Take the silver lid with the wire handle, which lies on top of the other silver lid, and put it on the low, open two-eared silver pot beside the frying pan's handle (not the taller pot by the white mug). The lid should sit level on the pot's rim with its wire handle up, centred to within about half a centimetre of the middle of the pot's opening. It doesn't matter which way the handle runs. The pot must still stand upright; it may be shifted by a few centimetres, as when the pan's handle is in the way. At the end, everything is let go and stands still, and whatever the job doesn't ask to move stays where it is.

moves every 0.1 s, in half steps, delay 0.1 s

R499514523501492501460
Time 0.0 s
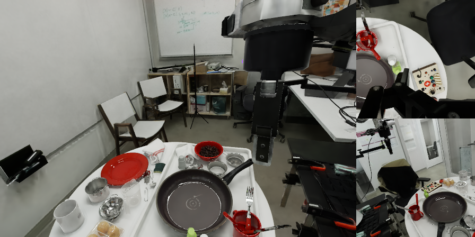C526 R528547303494598479452479415088e646446318

R497530547501484501460
R493544569501476504460
R492554585501474504460
R491558590501470504460
R492542568503478503468
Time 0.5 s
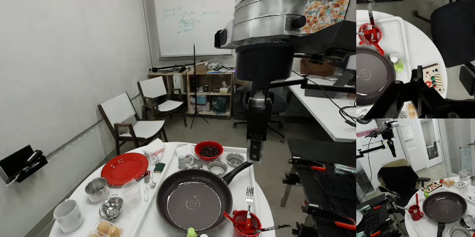C526 R528552310495598479459478411055e643445320

R492542565503476503478
R491542569504474504488
R492548579503470506500
R492538565504478504500
R492542568504478504500
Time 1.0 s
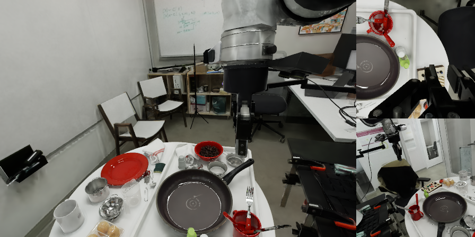C526 R527561324496598478474478406023e636444323

R492544570504474504500
R493548580503470506500
R492538565503478503500
R491540569503478503500
R488542572504474504500
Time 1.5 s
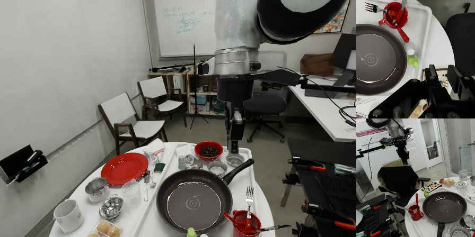C526 R527569335497598478487478403023e629444326

R485546583503470506500
R485534566503476503500
R484536570503476503500
R479540574504474504500
R480546584504470504500
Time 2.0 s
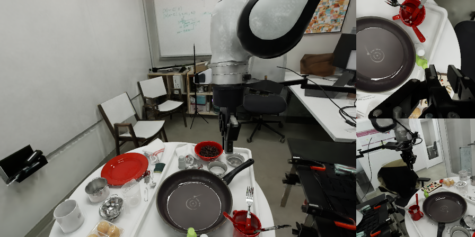C526 R527577347498598479501479402023e621445329

R482536569503478503500
R483540573503476503500
R481542576503474503500
R480546587503470506500
R482536569501478504500
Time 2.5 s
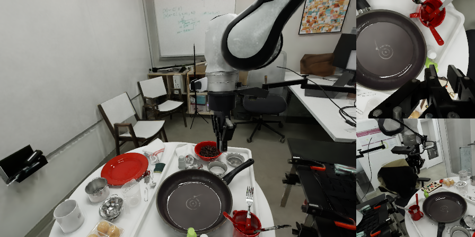C526 R526585358499598480516480403023e612447333

R482540572501478504500
R479542574501476504500
R476548583501472504500
R478538567501478504500
R478542570501478504500
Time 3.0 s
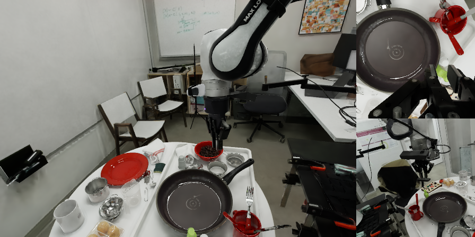C526 R526592371500598481530481406023e603451338

R479544574500474506500
R477548584501472507500
R479538569500480506500
R479542571500478506500
R478544573500476506500
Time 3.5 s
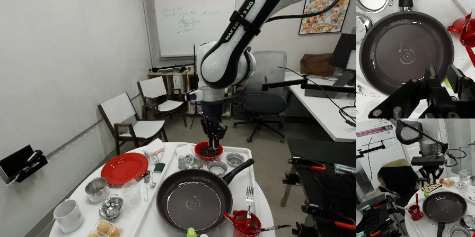C526 R525599382501598482542483411023e596455344

R476550583500472508500
R477538566500480506500
R478542570500478506500
R475546573500476506500
R475550581500472508500
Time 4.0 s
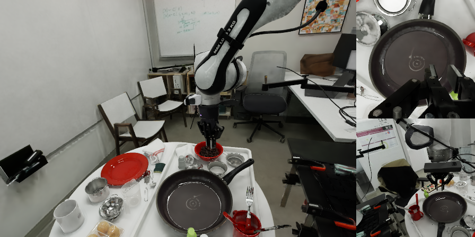C526 R524608394502598482555484418023e589462351

R477540566500478506500
R478544570500478506500
R476546574500474506500
R476550580501472507500
R481540567500478506500
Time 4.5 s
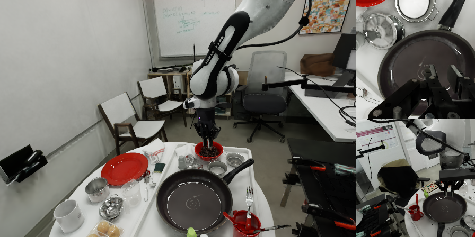C526 R523615406502598483566486426023e584469358

R481538564501478504500
R481534559501480504500
R480530555501480504500
R481528550500482503500
R483520538500486503500
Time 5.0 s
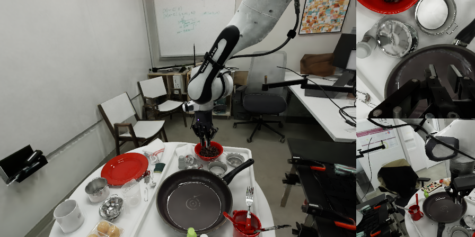C526 R522622416502599484574488434023e581476365

R486516532499488501500
R488512528499488501500
R489510527499488501500
R489508527497490503500
R489508524497490503500
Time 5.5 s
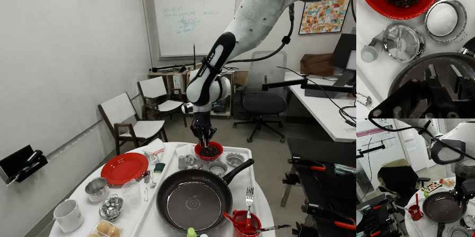C526 R521625420502599485577489438023e580480367

R491508522499490501500
R491508522497490500500
R491506517497492500500
R491502514497494500500
R493500510497494500500
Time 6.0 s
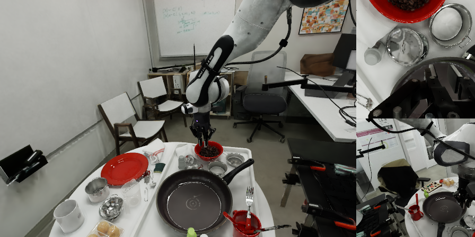C526 R521627423502599485579489440023e579482369

R494498508
R496498507
R496498507
R496498507
R497500506
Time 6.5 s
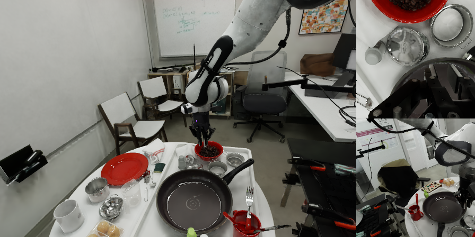C526 R520627424502599484580489441023e579483370

hold
hold
hold
hold
hold
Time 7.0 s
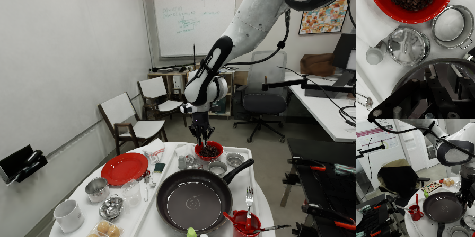C526 R520627424502599484581488442023e579484371

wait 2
R492520500500502500500
R482544501501504501500
R470570506
R460590510500506503500
R459586514501508504500
R456590517501510504500
R454592518503510506500
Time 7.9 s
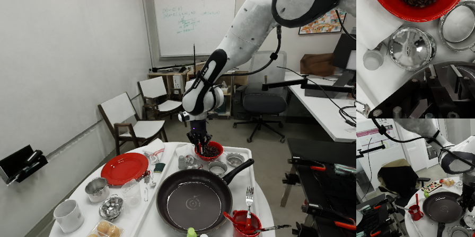C526 R516638424503598482581487443023e576493373

R457580518503510506500
R458578517503510506500
R464568517504510504500
R466560516504508504500
R471546513504508504500
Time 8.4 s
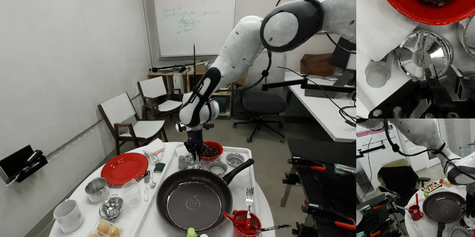C526 R512652425502598482580488442023e572505376

R474540513503508503500
R478534512503508503500
R480530511503506503500
R481528509503506503500
R484520507503506503500
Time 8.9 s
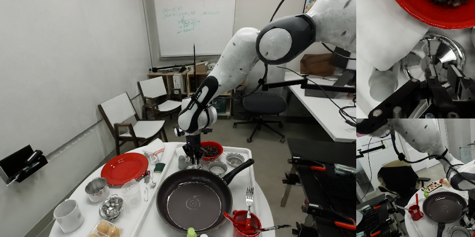C526 R510658426502598483580488441023e571512377

R484520507503506503500
R484520507503506503500
R486518505501506501500
R487516507501506501500
R489514505501506501500
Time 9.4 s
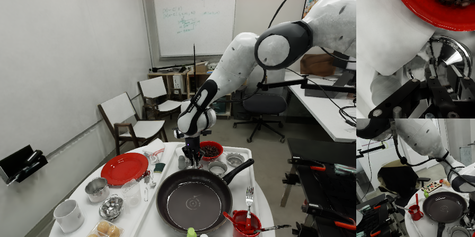C526 R509661427501599483580489441023e571515378

R490510504501506501500
R491506503501506501500
R491504503501506501500
R493504501501506501500
R493504501501506501500
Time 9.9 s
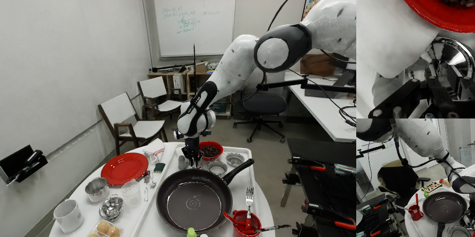C526 R508662427501599483580489441023e570517378

R493504501
R494504503
R497502503
hold
hold
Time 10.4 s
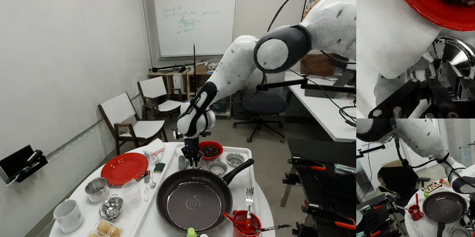C526 R507662427501599483579489439023e570518378

hold
hold
hold
R500502497500500500477
R500502497500500500477
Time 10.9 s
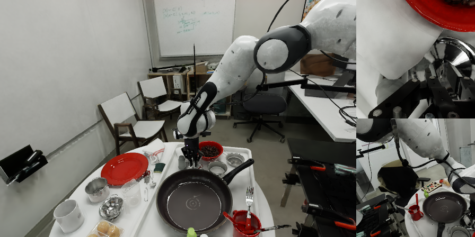C526 R507662428500599484579490439021e570518378

R500502497500500500480
R501502499500500500490
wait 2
R507494502
R514488506
R518486508497500500498
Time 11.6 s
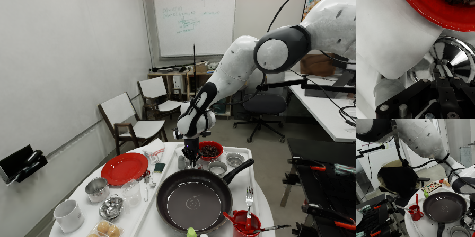C526 R507663428500599484579490439002e570518378

R521486511
R520480509494500500498
R517474506493500501498
R513462502493498501498
R510452499493496501498
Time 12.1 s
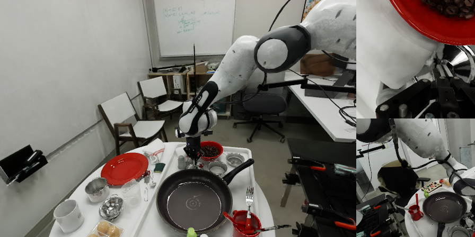C526 R509662430499599484577490437002e572518379

R509446492493496501498
R510442485493496498498
R512446478493496498498
R514450474493496498498
R515452469493496498498
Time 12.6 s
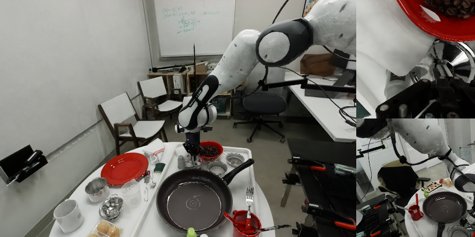C526 R508657432498599483577491437002e573514380

R517452468493496498498
R517448471494496497498
R518446472494496497498
R518446475497496497498
R519446474500496497498
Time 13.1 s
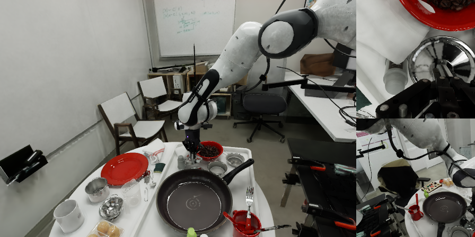C526 R508652430497598483577491437002e573509379

R522450477503496497498
R523452478506496497498
R529458481510496499498
R535460481511496500498
R547464480516496502498
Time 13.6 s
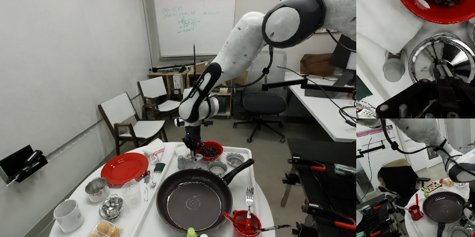C526 R508646429496599485577494437002e574502377

R556466481517496503498
R566470477518494505498
R572472474518494505498
R577476469520494506498
R582478464520494506498
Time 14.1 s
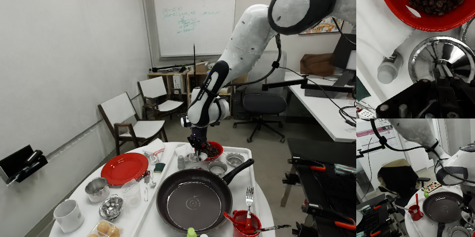C526 R515645428491600496577505436002e576495376

R585484462518496508498
R586488460518496508498
R585496462517496509498
R582500464515494508498
R562496472510494505498
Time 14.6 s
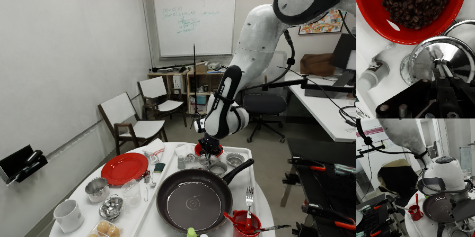C526 R527647424485598510576517437002e578491376

R552500476507494504498
R542504483506494503498
R534506484506494503498
R530514488503494500498
R522518488503494500498
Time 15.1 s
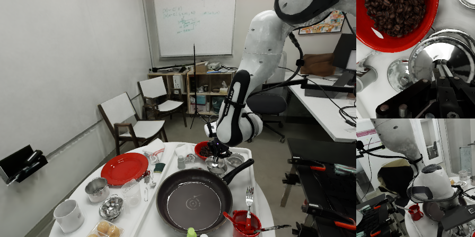C526 R535650421483597514575523438002e581492379

R514516492501494499498
R510516493500492500498
R509510495500492500498
R503510500500492500498
R498512504501492501498
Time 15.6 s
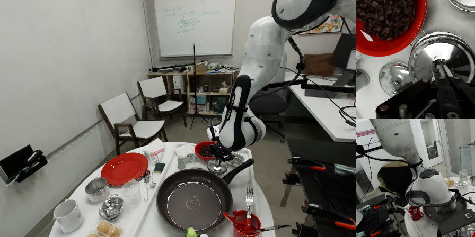C526 R538653420483597514575522437002e581494380

R496510504501492501498
R494508505501492501498
R496504504501492499498
R496502504501492499498
R497500503501492499498
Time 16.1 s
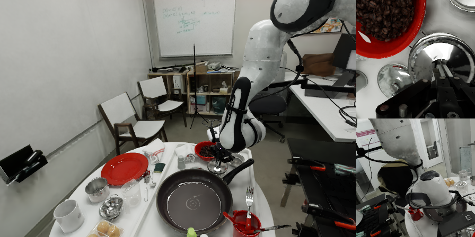C526 R538655420483597514575523438002e581496381

R497500503501492499498
R499500501500494500498
hold
hold
R504500502
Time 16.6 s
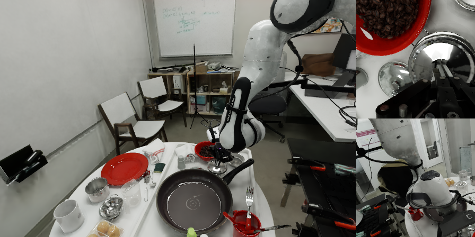C526 R537655420482597514577523440002e581496381

hold
hold
hold
hold
hold
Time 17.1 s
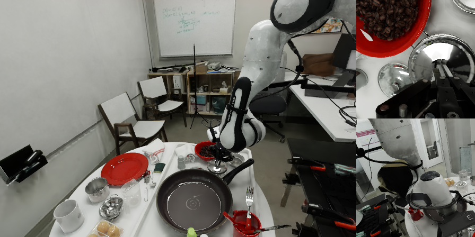C526 R537655421482597514577523440002e582496382

hold
R499506499
R499510499
R499514499
R499516501
R497514503
R496510504
R496506504
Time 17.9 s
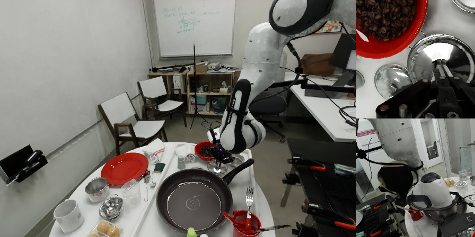C526 R538657420483597514577522440002e581498382

R496504504
R497502503
hold
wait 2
R500502500500500500521
R500500500500500500521
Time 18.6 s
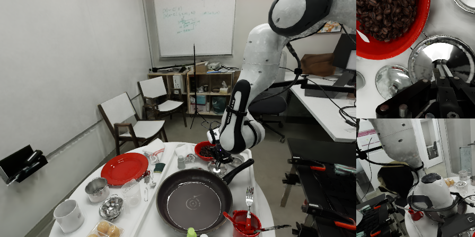C526 R537657421482597514577523440003e581498382

R500500500500500500519
R500500500500500500509
R503480497
R504462496
R507426493500502500527
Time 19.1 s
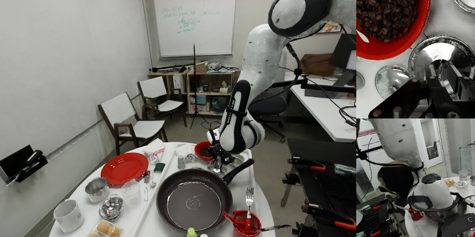C526 R537657421482597514577523440022e581498382

R510394490500502500527
R513380485499502499524
R519378479497502497515
R522396477497502497506
R523414475
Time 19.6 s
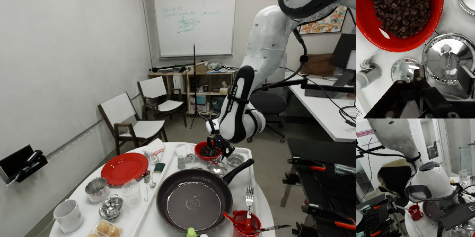C526 R535644423480597516577525441050e584488379

R523440475496502496500
R522458477496504496500
R519470479496504496500
R518478481
R518482484
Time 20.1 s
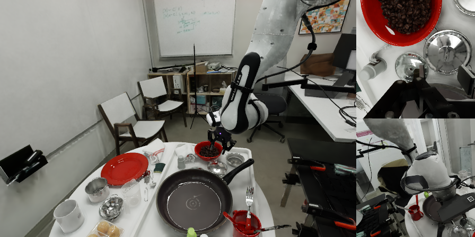C526 R536636422481597515577524441050e587480375

R516484485
R516484485
R513484488
R507486490
R504492493
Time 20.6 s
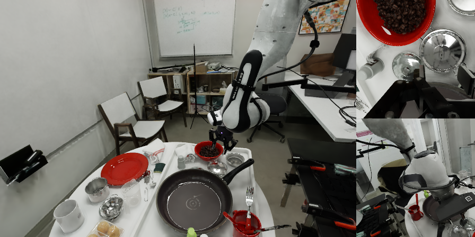C526 R538635421482597514577523440050e588479375

R500498497
hold
R500504503
R498504504
R498504504
R497504503
R497504503
R497504503
R497504503
R497504503
R497504503
R497504503
R497504503
R497504503
R497502503
R497502503
